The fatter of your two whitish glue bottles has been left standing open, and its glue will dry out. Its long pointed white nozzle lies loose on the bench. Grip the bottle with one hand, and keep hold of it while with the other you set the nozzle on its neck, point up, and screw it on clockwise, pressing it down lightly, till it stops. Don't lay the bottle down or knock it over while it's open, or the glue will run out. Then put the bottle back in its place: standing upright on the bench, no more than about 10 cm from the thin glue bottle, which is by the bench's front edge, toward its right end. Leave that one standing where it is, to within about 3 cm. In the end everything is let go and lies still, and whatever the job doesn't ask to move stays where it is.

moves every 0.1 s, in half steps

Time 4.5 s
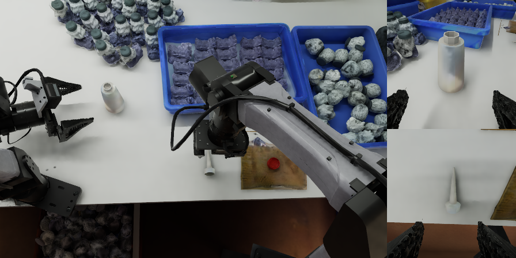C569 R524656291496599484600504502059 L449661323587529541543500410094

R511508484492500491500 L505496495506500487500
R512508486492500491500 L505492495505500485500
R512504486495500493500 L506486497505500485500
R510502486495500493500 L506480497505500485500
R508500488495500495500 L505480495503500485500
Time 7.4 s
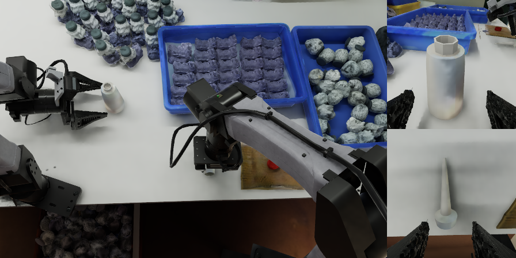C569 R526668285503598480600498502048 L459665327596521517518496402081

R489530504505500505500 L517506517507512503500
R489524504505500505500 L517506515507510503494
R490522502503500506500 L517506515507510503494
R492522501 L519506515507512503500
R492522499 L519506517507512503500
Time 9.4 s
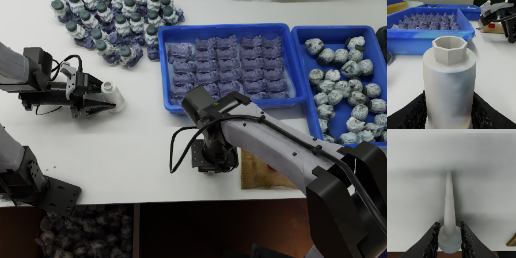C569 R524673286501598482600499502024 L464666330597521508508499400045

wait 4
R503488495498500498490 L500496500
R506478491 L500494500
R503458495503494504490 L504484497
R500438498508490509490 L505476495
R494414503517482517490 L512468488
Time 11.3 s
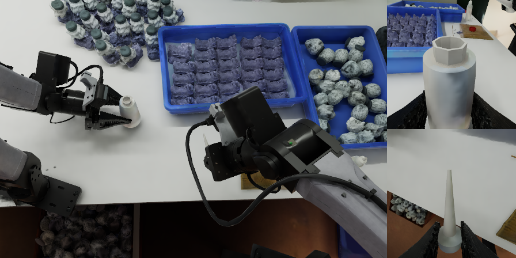C569 R521645285464592514588528538024 L477662317597525495496495400045

R468422534550470542490 L538484483507508495490
R466420537552470541490 L538482483509508494490
R464418539555470543490 L537482481509506492490
R463420539557468542490 L537482479509506492490
R463418539559468544490 L537482481509506492490
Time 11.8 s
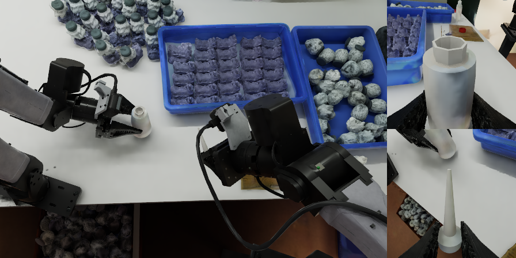C569 R517638286443579524574535557024 L484661311596525489490495401045

R463420539561468544490 L538484483509508492490
R462418537561470546490 L537488481507508493490
R462420536563470545490 L536492477505508493490
R462420536566470547490 L536492477505506495490
R464420535568468547490 L536490477507506493490
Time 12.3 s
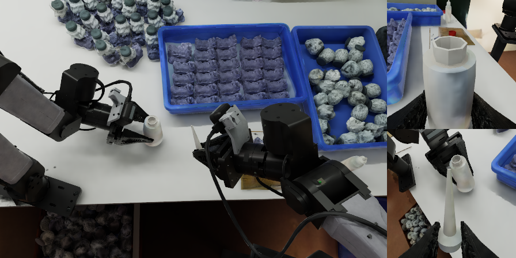C569 R513636288425559528556536574024 L492661305595525482482496402045

R465418533570468546490 L537490479507506493490
R469416530572470548490 L536492477505506493490
R471418528571470546490 L537490479505506493490
R474424525571470546490 L539488479507506493490
R476424525571470544490 L539488481507504493490
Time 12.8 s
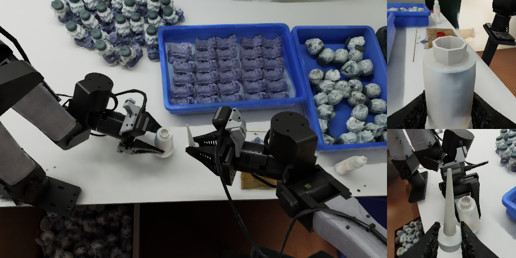C569 R508634290410533527537528589024 L498661298593525474475495403045

R479424518573470545490 L541486482507504493490
R482422513575470545490 L542484486508504490490
R488430510569474542490 L541482490508504488490
R493440507562478537490 L540482495508504488490
R496454509550486527490 L533480500508502488490
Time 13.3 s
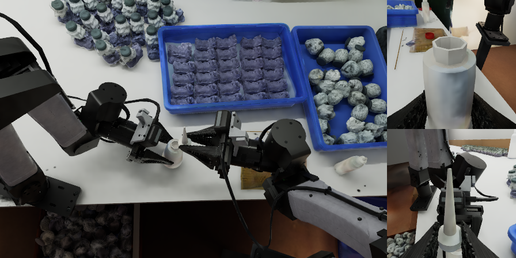C569 R505635292402510517519513597024 L504662292591526469470494405045

R499466508538492519490 L527480505508500488490
R502474510529498515490 L520482507508498488490
R504474509525500512490 L516482509508498488490
R504482509520502509490 L514482510508498488490
R502482510520502507490 L512482510508498488490
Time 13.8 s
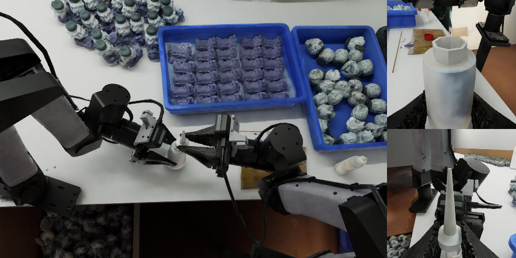C569 R504636292401504515515507599024 L506662292591526469470494405045

R502488510518502507490 L512482510508500488490
R504492511515502505490 L512482508508500488490
R504492511513502506490 L512482508508500488490
R504490509513502504490 L509482506508500488490
R504490509513502504490 L507484505506500491490
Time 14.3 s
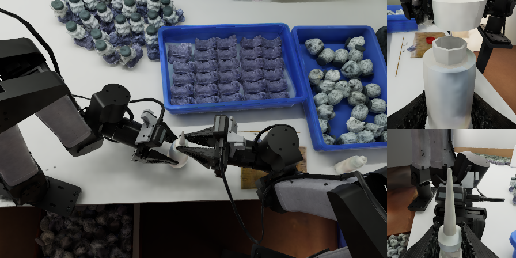C569 R504639292401504515515508598024 L507661293592524470470497405045

R506486509513502506490 L505488503505500493490
R506486509515502505490 L502492502
R506484509515502505490
R505484507513502504490
R505484507511502504490
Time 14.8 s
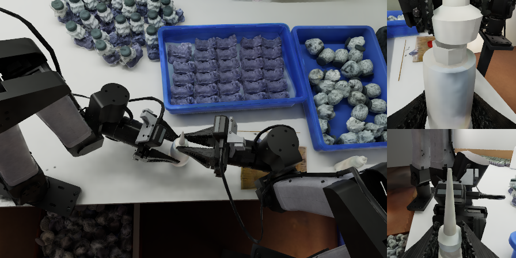C569 R504639293401503515515506599024 L507660293593522470470499405045

R505486507511502504490
R503486506511502502490
R503488506509502502490
R503490504506502501490
R503492504
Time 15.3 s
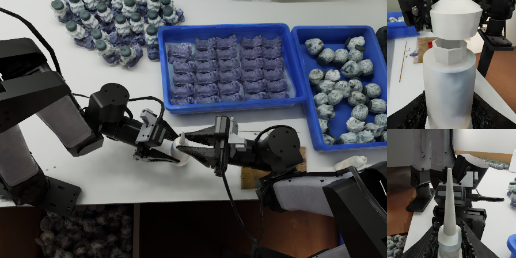C569 R504638293401502515515504599024 L507659293593522470470500405045

R501494504
R500494502
R500494502
R500494502
R500494502
R500494502
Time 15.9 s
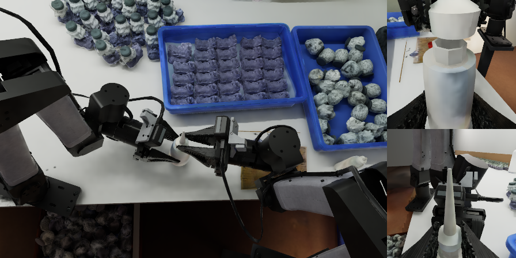C569 R504638293401502515515503599024 L507659293593522470470500405045

R500494502
R500496502
hold
hold
hold
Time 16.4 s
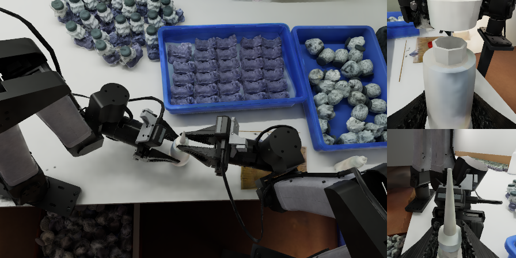C569 R504637293401502515515502599024 L507660293593522470470499405045

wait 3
R496502503
R495504505
R495508505
R495512505
R495518505
R495522505
R495526505
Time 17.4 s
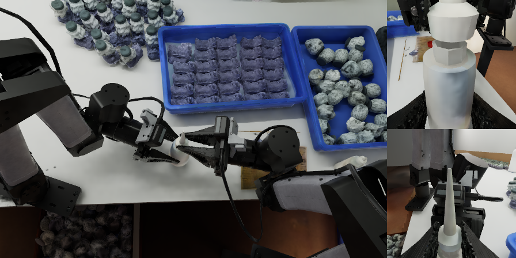C569 R504639293401502515515503599024 L507660293593523470470499405045

R496524503
R496518503
R496516501
R496514501 L502496500
R496514501 L502496500
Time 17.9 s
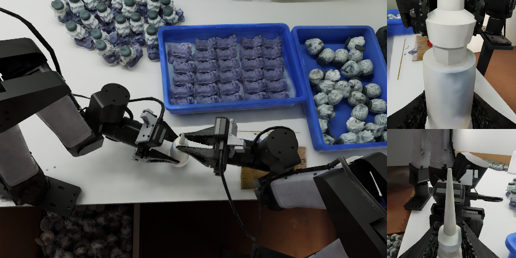C569 R504640293401501515515502599024 L507660293593523470470498405045

R498514500
R498514500 L500496502
R498514502
R498512500
R500512500 L502496500
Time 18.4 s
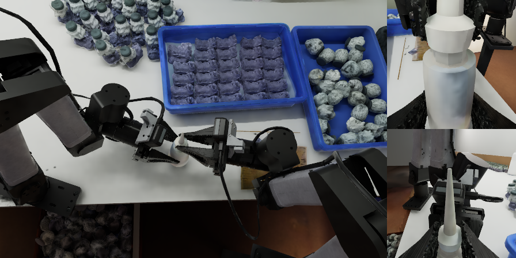C569 R504641293401501515515500599024 L507660293593523470470498405045

R500510500
R500506500
hold
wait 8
R500500500498500498519
R500496500500500500519
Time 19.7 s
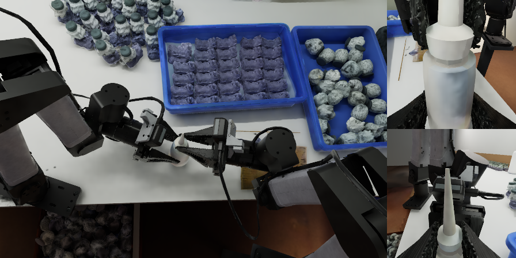C569 R504642294401502515515503599033 L507660293593522470470499405045

R500502500497500496536
R500500498501500494521
R501500496499498486511 L498506500
R503494493501498482500 L498506500
R503484493504496479500 L498506500
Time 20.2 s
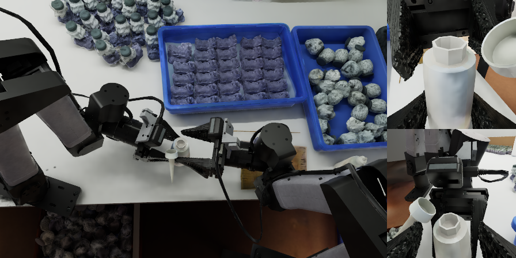C569 R504646293402512515517510598061 L508659293593521470469500405045

R503482495506494477500 L498506500
R502482498505494475500 L498506500
R504480497505494473500 L498506500
R505482493504492469500 L500506500
R504484491502490467500 L500506498
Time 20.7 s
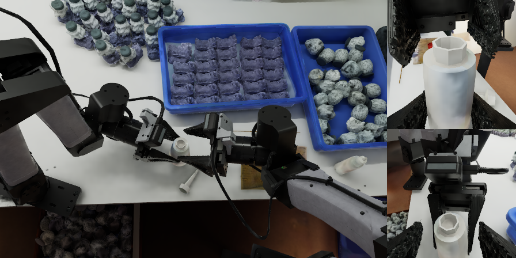C569 R506644293406530515518509598061 L508659293593521470469500405045

R504484489501490463500 L500506498
R505484485501488461500 L498506500
R505482481500486457500 L498504500
R507480482502484455500 L498504500
R507478482502484455500
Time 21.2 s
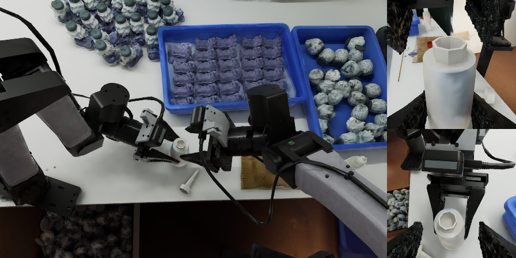C569 R507643293417556509516507598061 L507660293593522470469499405045

R509478484502482453500
R507484484501482451500
R508490488499482451500
R508496488497482452500
R508496490497482452500
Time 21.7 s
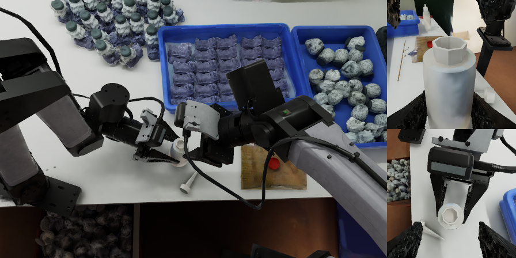C569 R508641293438579502509504600061 L507660293593522470469498405045

R506492491499480451500
R504490491499480451500
R505490493502480453500
R507492493502480453500
R507492495502480453491
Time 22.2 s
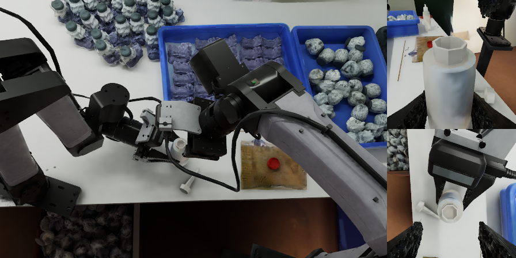C569 R508640293466594497499502600060 L507660293593522470469498405045

R507492495502478453491
R506490497503478453489
R507490495503478453493
R503490495505480460494
R499492496504484469500
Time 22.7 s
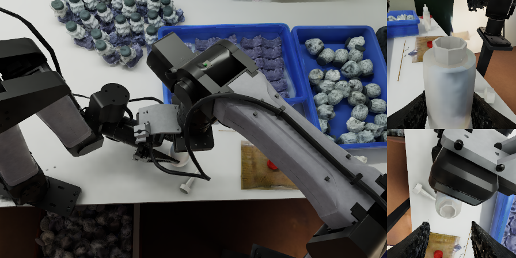C569 R507639294494600498487502599045 L507660293593522470469498405045

R500494498502488479500
R494494499502490489488
R488494500501492496488
R486494499500448500489
R484494499500402502494
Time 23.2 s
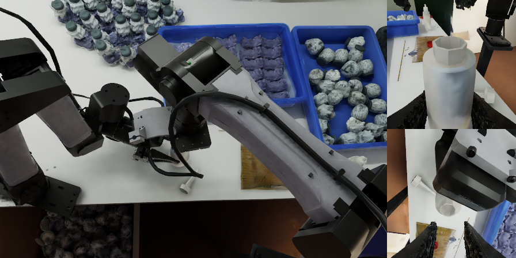C569 R507639294501600499474502597030 L507660293593522470469498405045

R487494496498366502500
R487494496498348502500
R487494496498384502500
R485496497498424502500
R485496497498460502500
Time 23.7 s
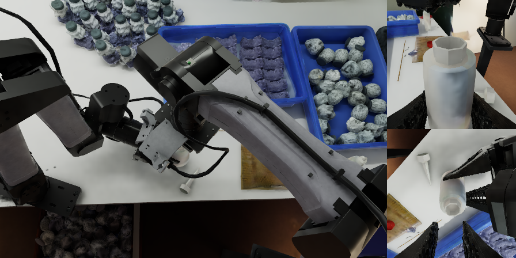C569 R507639294502600499421502562028 L507660293593522470469498405045

R487496496498478502500
R487496496498486502500
R489496496498490502500
R489496496498494502500
R495498495
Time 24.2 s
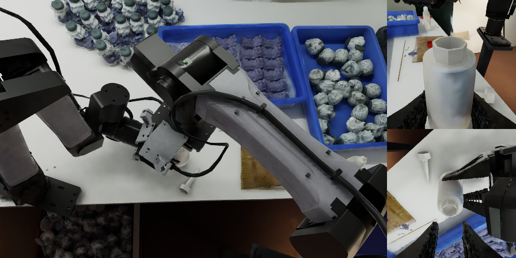C569 R506638294501600499416501555028 L507660293593522470469499405045

R497500496
hold
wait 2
R503504495495502505500 L492500501500502502490
R506508491491504508500 L482502503500504502490
R514516479479506516500 L463500507500510502490
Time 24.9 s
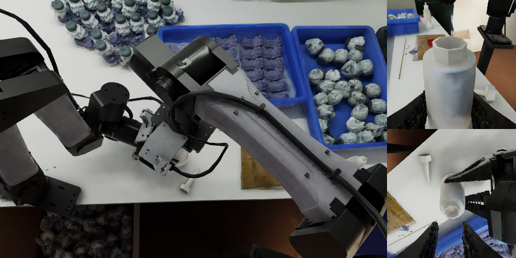C569 R506639293501600496416503554028 L506660294593524471470499405045

R523522469470508524500 L442500507500518500490
R527522469465512533508 L439496499498522498490
R521512470467514543508 L443496486493526497490
R511516470468512549517 L465496478493524497490
R501522471472510548512 L482494477493520497490
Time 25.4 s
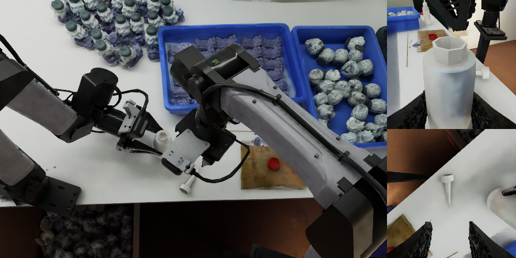C569 R514648285489595470421510560044 L497661297591525467465501406045

R492518481481508542506 L490492479493516497490
R485516486486506537509 L495488485493512495490
R484510493492506534509 L498484490495510495490
R488510492494506532505 L499484492495508493490
R493510495495506527500 L499486494495506495490
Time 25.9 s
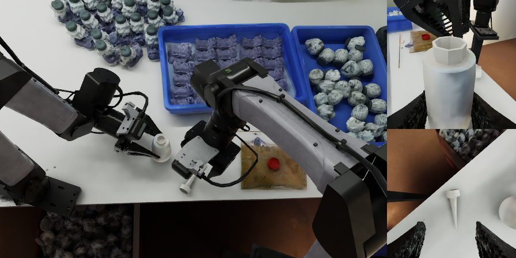C569 R515655281475587458422508562055 L496661295589524462461499408045

R493506497496506525500 L499490496495504497490
R492500501498506523500 L500494498
R494502499498506521500
R494504499497506519500
R497508496495506517500
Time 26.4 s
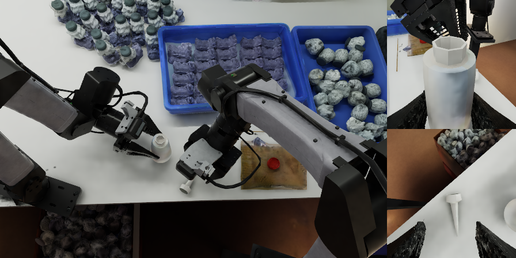C569 R516657280469584455423506563055 L496660295589522460459499409045

R496506499497506517500
R496502501499504514500
R494500501500504512500
R494498501500504510500
R496498501499504508500
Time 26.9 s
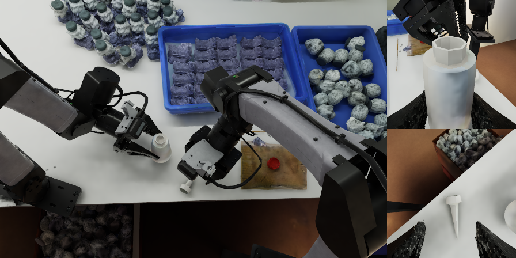C569 R515658280466582454423504564055 L496659295589522460459499409045

R496498501499504508500
R498498502499504508500
R498498502501502506500
R498496502
R498494500
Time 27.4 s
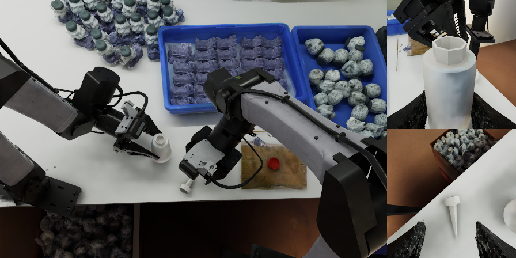C569 R515658280463580454424502565055 L496659295589522460459499409045

R498494500
R500494500
R500496500
R495506497
R492518491502496500500
R487538484502494500492
R483548483502492500492
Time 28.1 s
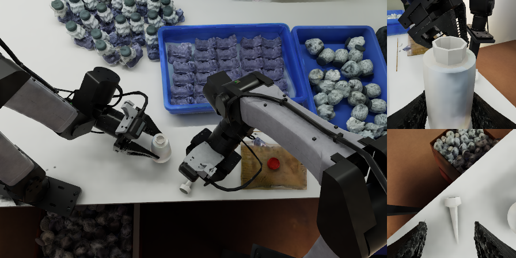C569 R515661278463581454423501564050 L496659295589522460459498409045

R478552482500492500500
R482540491
R484540493498496498500
R488544490497496496500
R489548486495494495500
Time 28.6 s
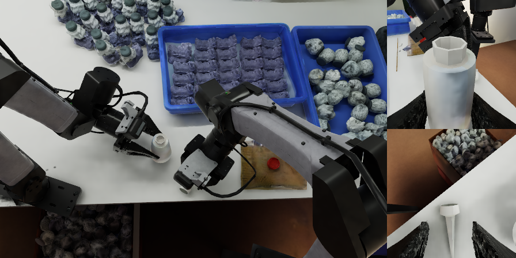C569 R512665277463581455421498561048 L496660295589522460459498409045

R491546485493496495500
R494542489493496495500
R496538489493498495500
R495536487493496495500
R495538485493496495500
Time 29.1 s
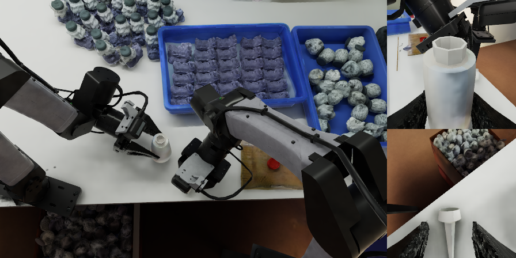C569 R511669276464581454420498559048 L496660295589522460460498409045

R495538485493496495500
R497534486493498495500
R498528488493498495500
R498524490493498495488
R498522490493498495488
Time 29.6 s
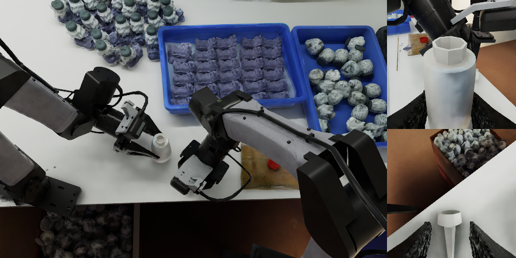C569 R511670275464581454419498559040 L496660295589522460460498409045

R498524488493498495493
R498522490493498495500
R499518492495500495500
R501510496
R500502500500500498464
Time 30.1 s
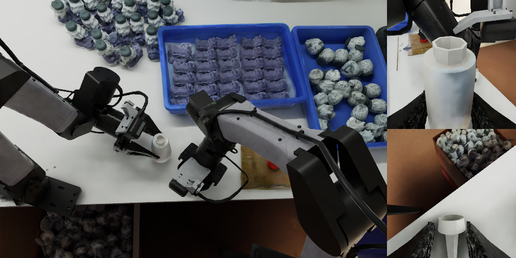C569 R511673274466581452418500558030 L496660295589522460460498409045

R502502500500502498464
R502502498500502498477
R502502498500502498477
R502502498500500498477
hold
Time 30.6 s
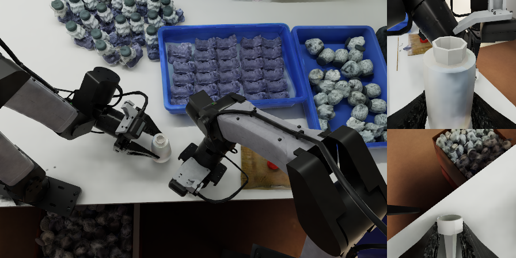C569 R510673274466581452419500558024 L496660295589522460460498409045

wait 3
R502482500496504501490
R502466500492510503490
R500436502486520511490
R498406502481528516490
R497400505481528518490
R492386514483530519490
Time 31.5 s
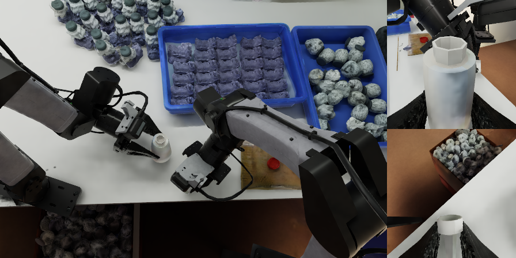C569 R510666274458575449425503566024 L496660295589522460460498409045

R487378519482532522490
R488380521481530520490
R486376525480534522490
R485374529478534522490
R488386525480532522490
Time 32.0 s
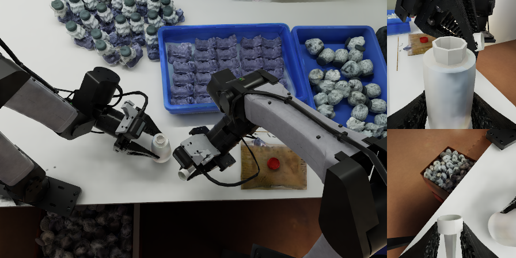C569 R508652279442565451438504579024 L496660295589522460460498409045

R487384529478534524490
R487384529474538525490
R485388531473544529490
R487396529473546531490
R491418518446558506490
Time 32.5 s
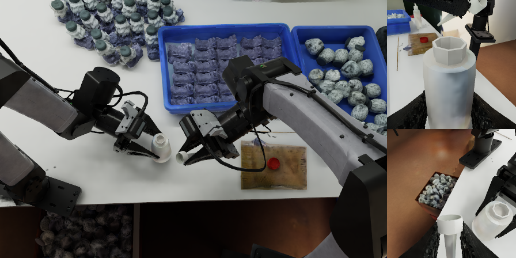C569 R506639284425550457458515590024 L496660295589522460460498409045

R492440514417566483490
R494456513395572462490
R497464515384574454490
R498466513379576449490 L502500500
R499466514376578448490 L506500499
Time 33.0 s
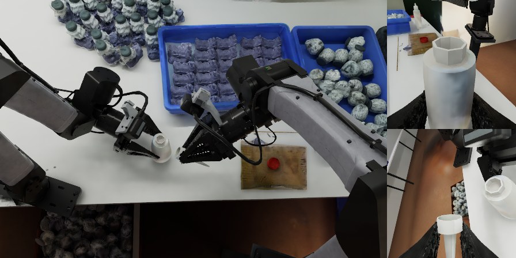C569 R505637284421546459508574566024 L496660295589522460460498409045

R501468514374578446490 L513500495
R501468514374578446490 L521502494502498500490
R501468514374578446490 L529502491502496500490
R501468514374578446490 L534504488
R501470514374578444490 L539506491500492500490
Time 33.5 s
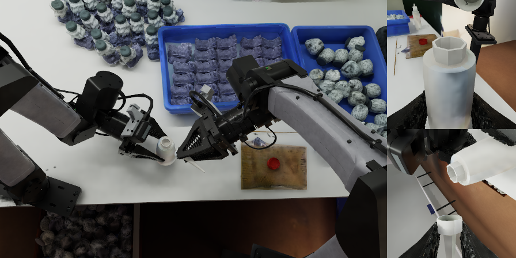C569 R505636284421545459556581483024 L500659293589523461460498408045

R501470514374578444490 L540504495500490500490
R501470514374578444490 L536502497500490500490
R501470514374578444490 L535498500502490498490
R498472523396566456490 L529500503502492498490
R495474529421552468490 L523502502502492498490
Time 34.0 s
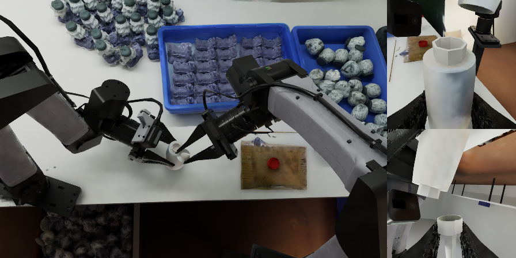C569 R505636284421545459553518417024 L505659291590523463463498407045

R495480538447538479490 L517502505502494498490
R492486542465528486490 L513502506
R493492542474522493490 L509504504
R494496536485516497490 L509504502
R496494533496512501490 L509504502
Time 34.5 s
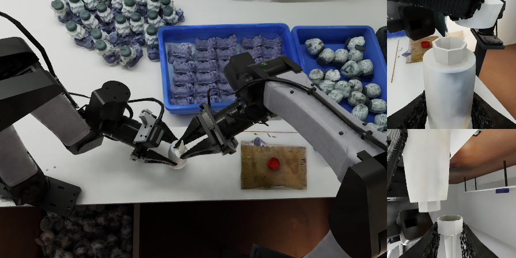C569 R504638287421545459542491410024 L506660291591522465465498407045

R498492531503508506490 L506502501
R497494529505506507490 L504500501
R499498527505506507490 L502498502
R500494524505504507490
R500492522505504507490
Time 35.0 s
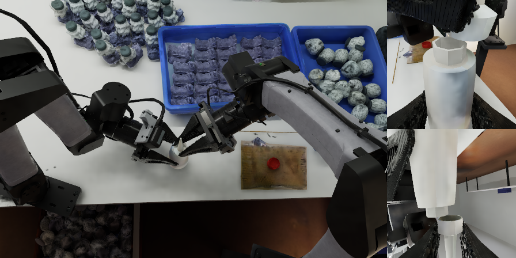C569 R503639288420545460541491409024 L507660292591522466465499406045

R502490520503504506490
R502490520505504505490
R501490518505504505490
R501490518505504505490
R501490516505504505490
R500490512505502505490
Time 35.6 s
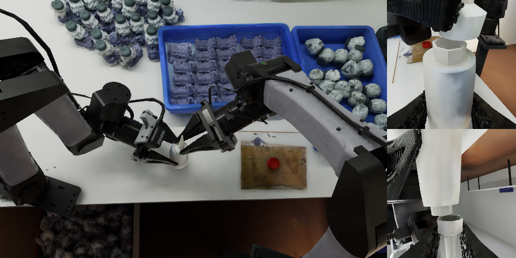C569 R504639290419544461539492408024 L507660292591522466465499406045

R498490509
R497492507
R498494502
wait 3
R500502500
R498502502
R498510502
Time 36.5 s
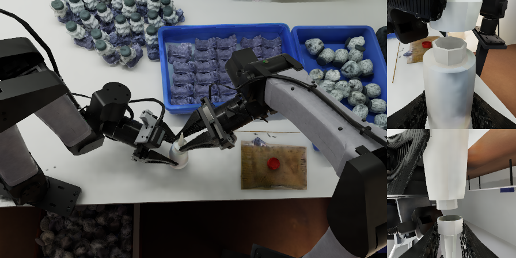C569 R503638291418544462539494408024 L507660292591522466465499406045

R498516502
R498516502
R500520500
R502522498
R501526496
